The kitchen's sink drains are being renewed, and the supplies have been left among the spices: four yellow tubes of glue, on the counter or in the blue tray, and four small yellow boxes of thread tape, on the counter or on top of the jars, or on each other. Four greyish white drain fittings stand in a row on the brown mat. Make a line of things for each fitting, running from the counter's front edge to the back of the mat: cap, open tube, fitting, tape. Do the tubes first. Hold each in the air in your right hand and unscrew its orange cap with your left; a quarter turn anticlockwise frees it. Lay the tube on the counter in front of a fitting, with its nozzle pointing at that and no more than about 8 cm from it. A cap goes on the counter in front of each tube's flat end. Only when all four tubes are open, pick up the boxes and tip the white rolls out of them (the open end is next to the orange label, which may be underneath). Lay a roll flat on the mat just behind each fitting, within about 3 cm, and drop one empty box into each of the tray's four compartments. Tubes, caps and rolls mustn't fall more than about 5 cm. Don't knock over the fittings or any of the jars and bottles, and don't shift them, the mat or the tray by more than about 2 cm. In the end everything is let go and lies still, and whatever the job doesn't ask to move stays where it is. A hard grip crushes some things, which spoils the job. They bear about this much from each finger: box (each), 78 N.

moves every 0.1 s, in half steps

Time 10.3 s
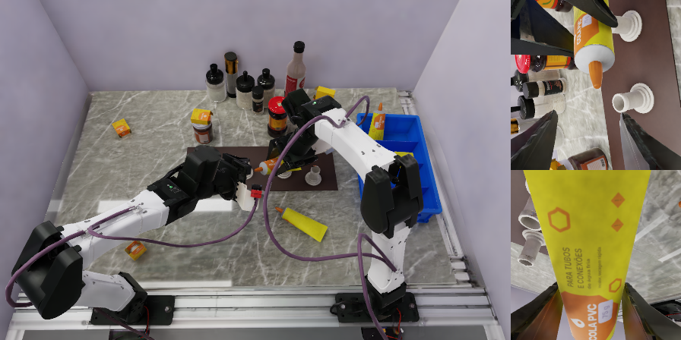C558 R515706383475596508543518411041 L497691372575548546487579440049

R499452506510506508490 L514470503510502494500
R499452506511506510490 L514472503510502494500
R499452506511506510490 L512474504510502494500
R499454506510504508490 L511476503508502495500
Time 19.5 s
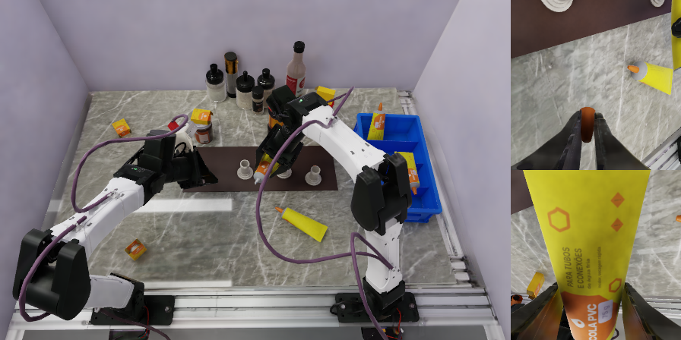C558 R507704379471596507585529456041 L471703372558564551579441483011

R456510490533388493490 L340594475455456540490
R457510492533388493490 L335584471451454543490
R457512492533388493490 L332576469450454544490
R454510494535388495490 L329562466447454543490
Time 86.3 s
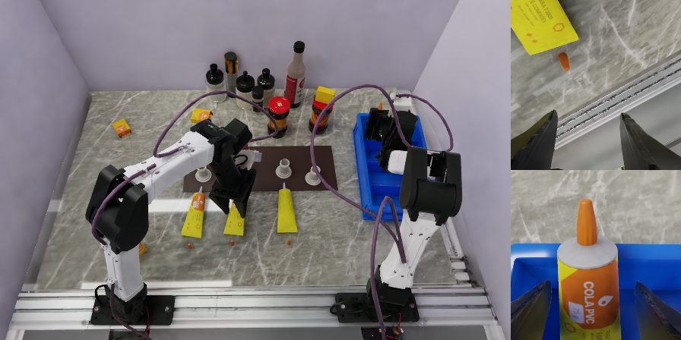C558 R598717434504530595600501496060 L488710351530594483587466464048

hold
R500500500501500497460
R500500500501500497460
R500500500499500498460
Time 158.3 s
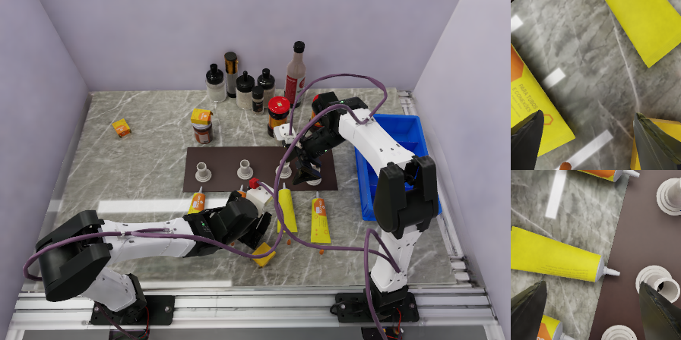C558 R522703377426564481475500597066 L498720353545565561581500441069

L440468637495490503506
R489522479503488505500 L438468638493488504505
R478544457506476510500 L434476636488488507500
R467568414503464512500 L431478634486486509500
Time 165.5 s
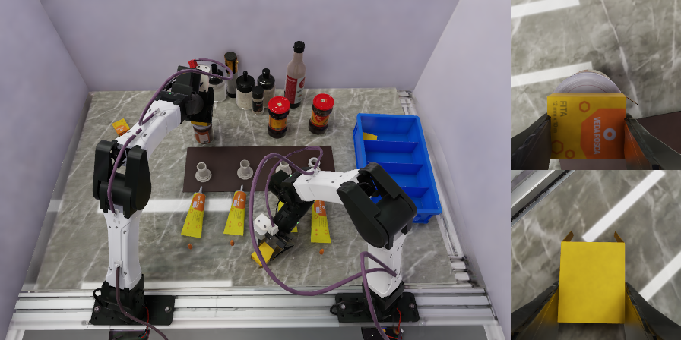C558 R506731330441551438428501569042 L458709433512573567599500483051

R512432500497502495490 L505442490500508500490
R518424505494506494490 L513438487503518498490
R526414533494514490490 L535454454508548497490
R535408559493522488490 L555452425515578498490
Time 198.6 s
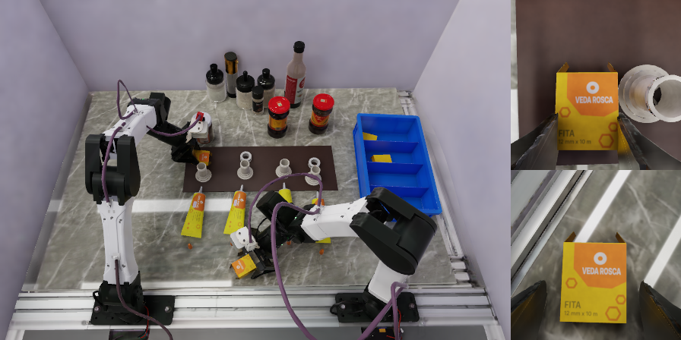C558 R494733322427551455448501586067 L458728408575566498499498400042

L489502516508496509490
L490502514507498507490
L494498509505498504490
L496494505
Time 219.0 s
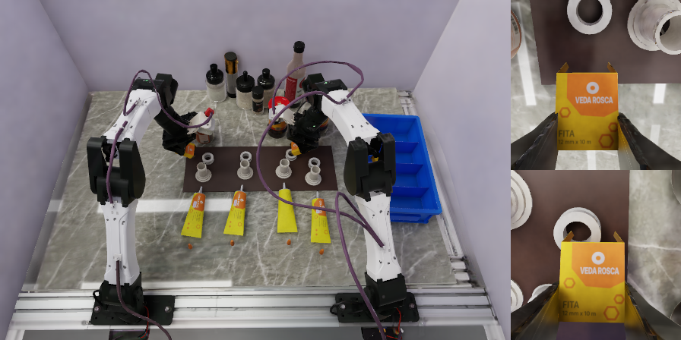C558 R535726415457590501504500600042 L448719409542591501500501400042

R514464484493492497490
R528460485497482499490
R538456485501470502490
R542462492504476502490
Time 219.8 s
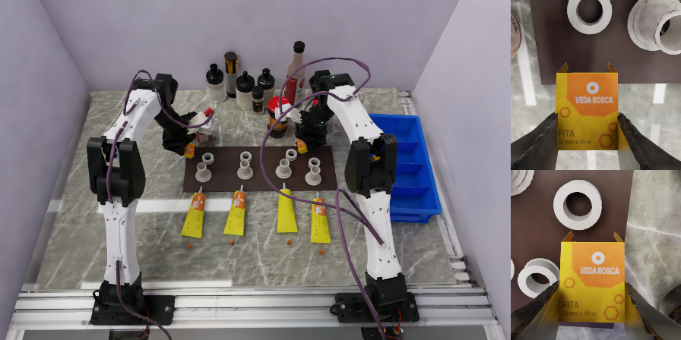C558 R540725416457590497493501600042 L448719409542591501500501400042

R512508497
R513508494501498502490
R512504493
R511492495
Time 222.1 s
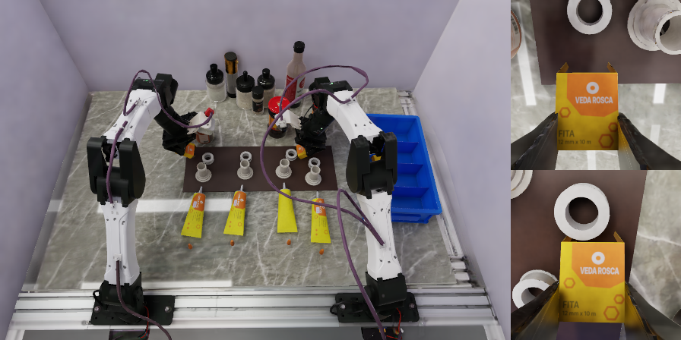C558 R540730415456590496492501600042 L448719409542591501500501400042

R505480492
R505480492
R505480492
R505480497
R505480497
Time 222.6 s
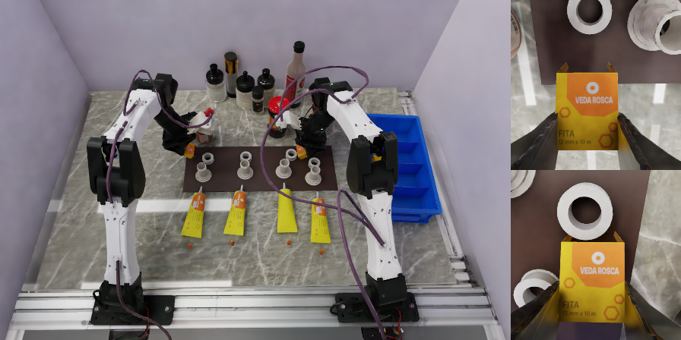C558 R540730415456590496491500600042 L448719409542591501500501400042

R504480500
R503482498
R503484501
R501490502
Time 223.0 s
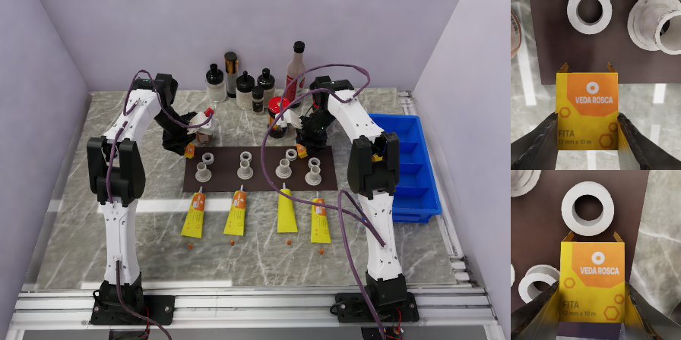C558 R540728414456590496491500600042 L448719409542591501500501400042

hold
hold
hold
R502502503
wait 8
R494502502
R488504500
R482506497500496500490
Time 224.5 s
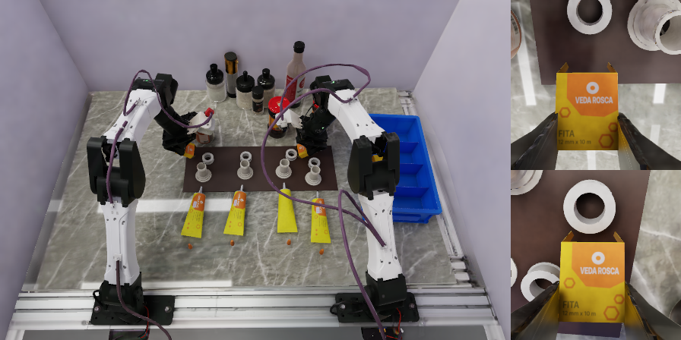C558 R540728414457590496490500600042 L448719409542591501500501400042

R476506496
R470506493500494500490
R469506491500494500490
R466506491500492500490
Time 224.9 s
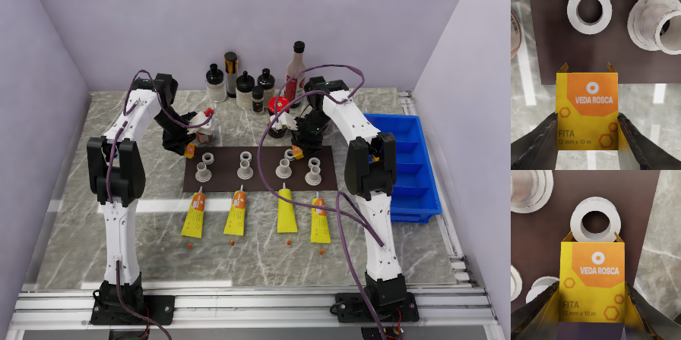C558 R536728413457590495487500599042 L448719409542591501500501400042

R465506489500492500490
R474506493
R485506498
R494506502
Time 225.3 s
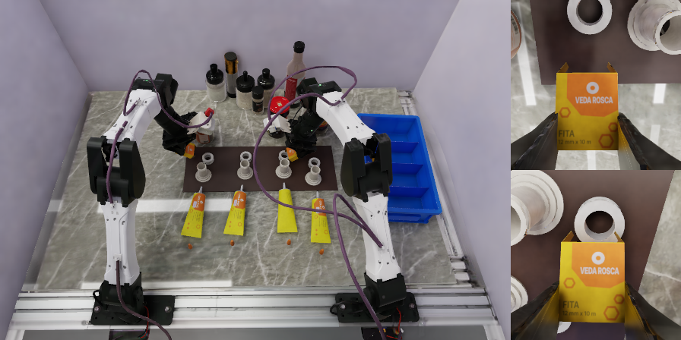C558 R532728411457590493483500599042 L448719409542591501500501400042

R499506503
R499506503
R499506503
R499506503
R499506503
R499506503
R500506500
R500504500
R500506500
R500504500
R500504500
R500504500
R502506499
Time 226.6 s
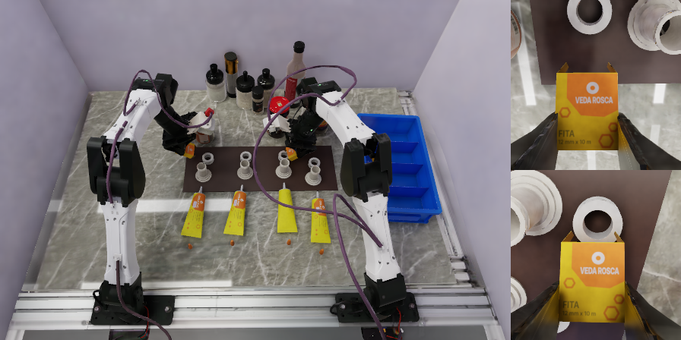C558 R532727411457590493483499599042 L448719409542591501500501400042

R501508497
R501506497
R502506499
R501504497
R501504497
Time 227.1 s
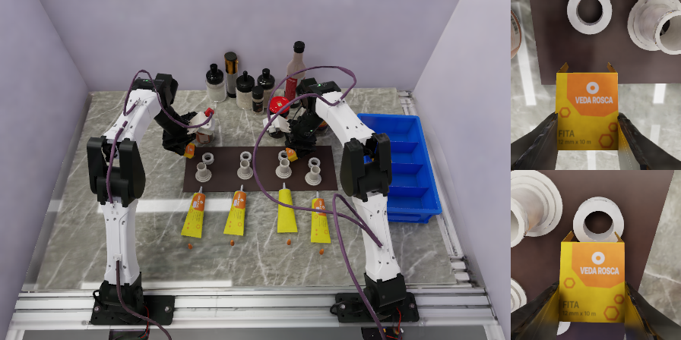C558 R532728411457590493483500599042 L448719409542591501500501400042

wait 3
R511492498497502499490
R521482496494504499490
R529460494492506498490
R537440491489508497490
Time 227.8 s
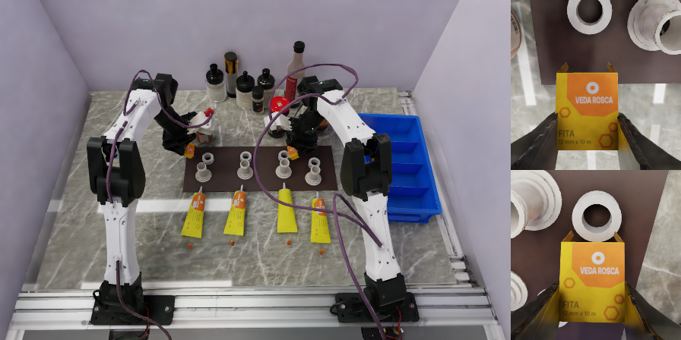C558 R533725412457590493485500599042 L448719409542591501500501400042

R541420483489508497490
R542414473486508497490
R560410464489506497490
R580410462493504497490
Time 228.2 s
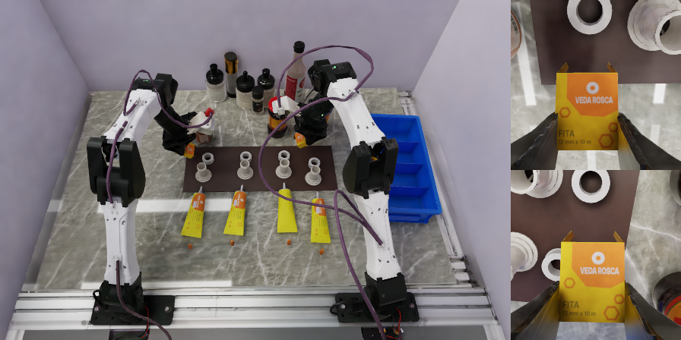C558 R539712413457590495489500599042 L448719409542591501500501400042

R613422450496504498490
R636414445503504498490
R653408435511502498490
R657412430516500499490
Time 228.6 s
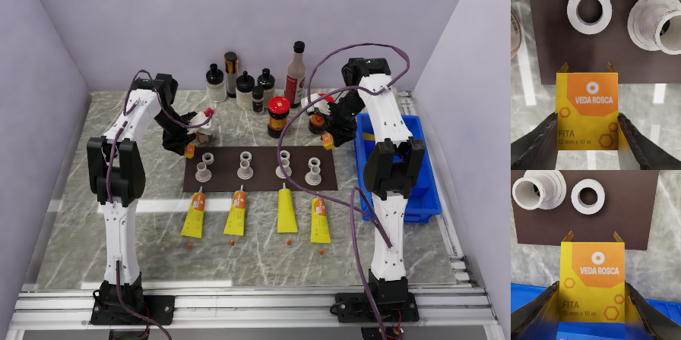C558 R560706406457590495496503600042 L448719409542591501500501400042

R656444428515498498490
R655476431513498499490
R646514439512498497490
R638536449514498496490
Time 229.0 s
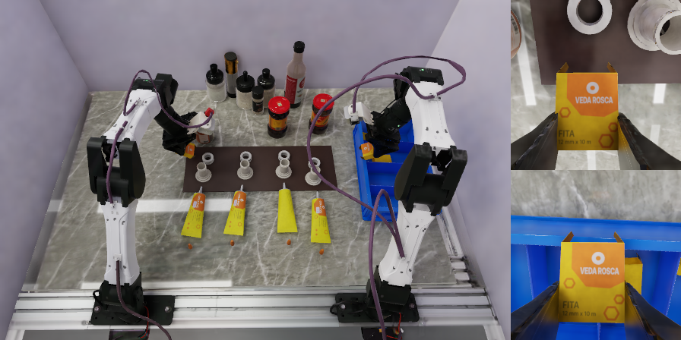C558 R585705395457590499503503600042 L448719409542591501500501400042

R602548464516498495490
R570548480516498495490
R534534483512496497490
R513520480506496498490
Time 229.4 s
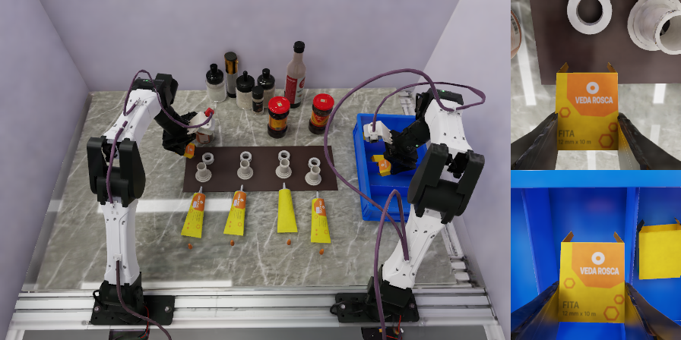C558 R596716389457590500506503600042 L448719409542591501500501400042

R504500483506496498490
R503486486506496498490
R505476492509496499490
R505474492508496497490
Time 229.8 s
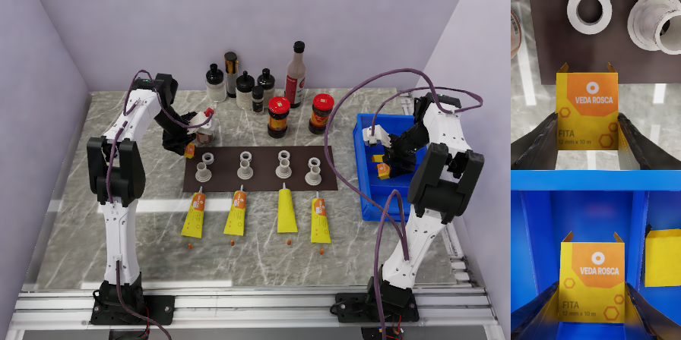C558 R596718389457590499506504600042 L448719409542591501500501400042

R504474491508496497490
R502474492508496497490
R501478490506496498490
R500486493
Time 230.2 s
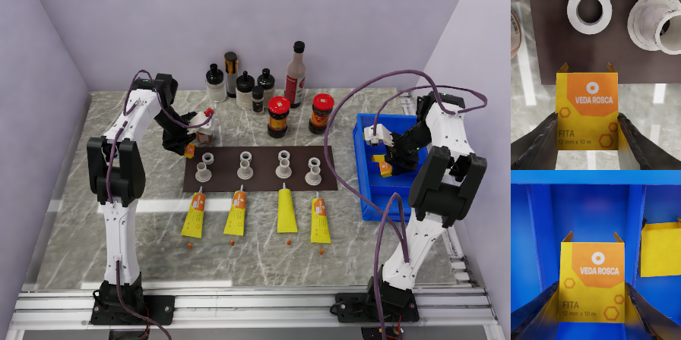C558 R597714388458591503505499600042 L448719409542591501500501400042

R498500494
R498508494
R498508494
R498508494
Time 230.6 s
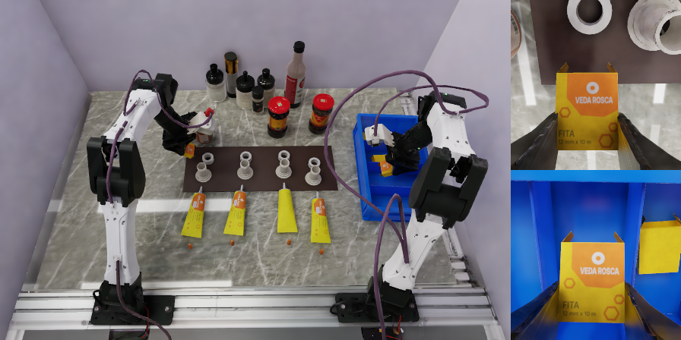C558 R597714388458591503504498600042 L448719409542591501500501400042

R498508494
R498508497
R499506498
R500506500
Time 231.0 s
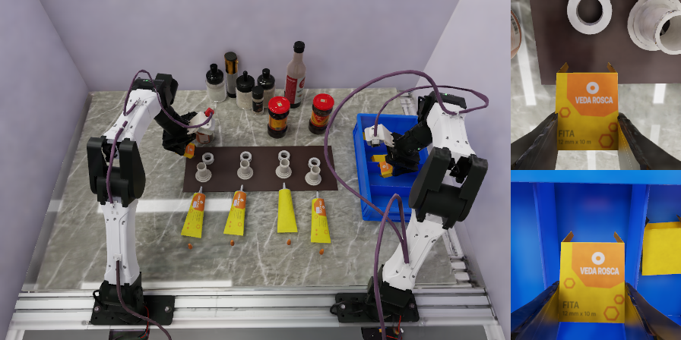C558 R597714388458591502504499600042 L448719409542591501500501400042

R500506500
R500506500
R501506502
R501506502
R501504502
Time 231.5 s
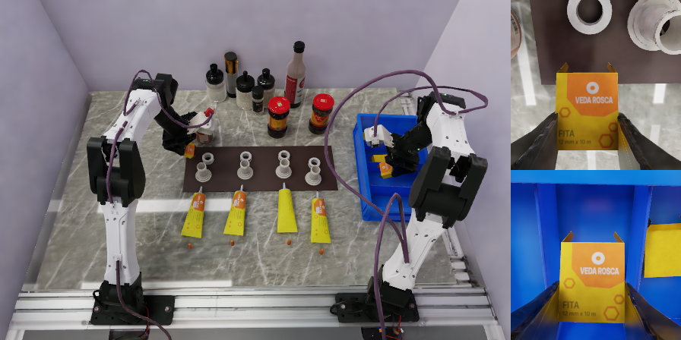C558 R597715387458591501504501600042 L448719409542591501500501400042

hold
hold
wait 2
R501498502502502499520
R501498502502502499521
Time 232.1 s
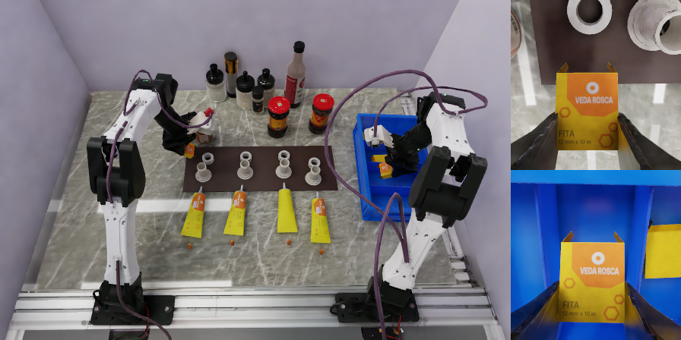C558 R597715387458591501504501600050 L448719409542591501500501400042

R499498503502500499520
hold
hold
hold
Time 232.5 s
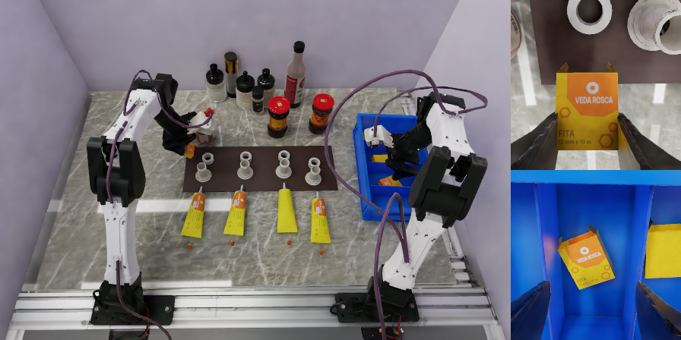C558 R597715387458591501504501600061 L448719409542591501500501400042

hold
R498482497498500501500 L497482492496500500490
R495468489497500502500 L498464482491500501490
R503438498514502496500 L517444482495498496490
R511412507530504488500 L537436484497494492490
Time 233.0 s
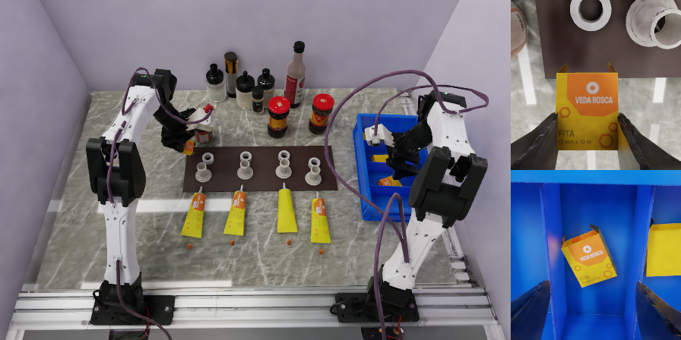C558 R597713387458591501504501600061 L448715409542591501501501400042

R518372505550506482500 L579442483500490481490
R523342502565508476500 L621436485506488472490
R521328489567508475500 L657430479511490465490
R518332484563508477500 L673424474515488460490
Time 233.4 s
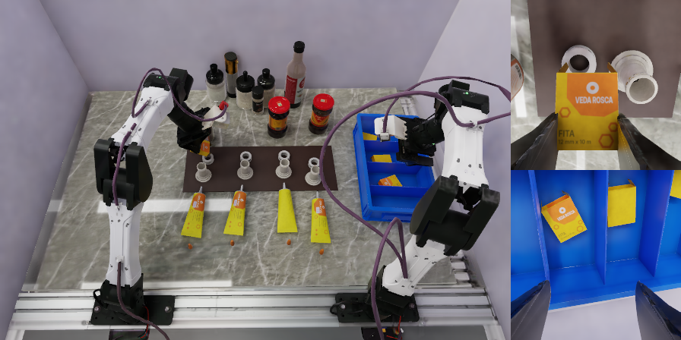C558 R599690386469590529505471596061 L464712406549587500504498400042

R516340485555506479500 L675424470516488457490
R515346486549506481500 L674428473514486455490
R515340490548506482500 L674434476514486455490
R514326489548506482500 L677438476512486455490
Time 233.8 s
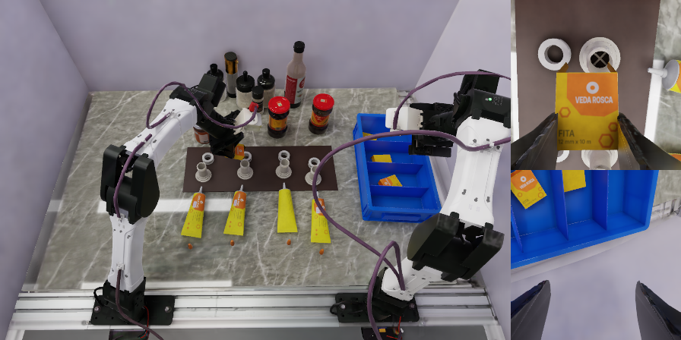C558 R601667383478583551505449586061 L490708399561579505508500400042

R511352488540504484500 L677438473513488454490
R507384489532504487500 L678434475512488452490
R502432492521502492500 L677432473514488451490
R501456497514500496500 L677426473514488451490
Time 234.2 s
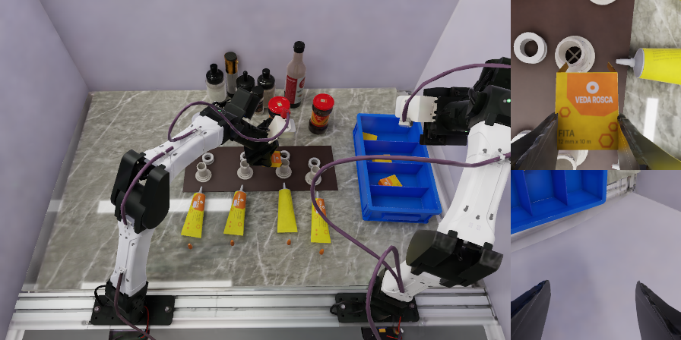C558 R602653382483577562503437578061 L515707391572569508511500401042

R502464499512500497500 L676428472514486451490
R503464501514500496500 L673430474515486453490
R501468502511500495500 L670444478513484454490
R499470503511500495500 L669460479511484458490
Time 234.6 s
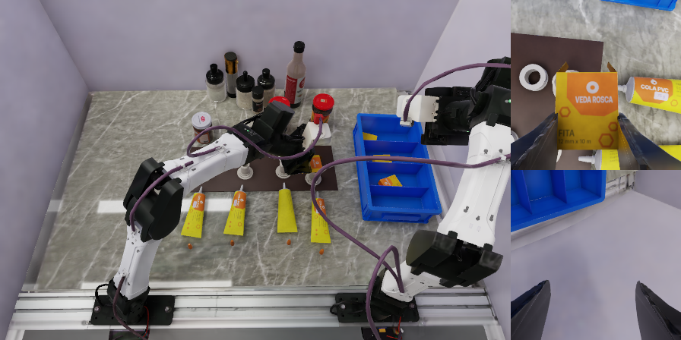C558 R603652382484576563503437578061 L541700382584554511512501401042

R499470503511500495500 L669478483508482460490
R499470503511500495500 L670478485508482460490
R499472503511500495500 L673462486510482456490
R499476503510500496500 L673446486513482454490
